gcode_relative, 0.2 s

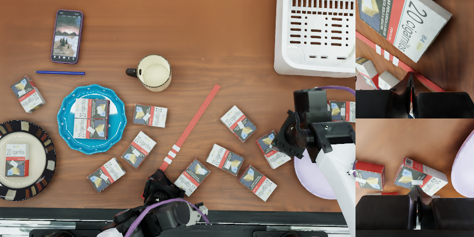R 267 -269 48, 5 -1 -100, -54 -84 -2, 0. L 185 45 15, 44 -29 -85, -83 24 -51, 0. Camera 278 -22 844, 8 2 -100, 0 -100 -2

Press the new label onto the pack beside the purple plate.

T1 G91 G1 X-3.5 Y0.1 Z-6.7 A0.0 B1.5 C0.0 S0.0
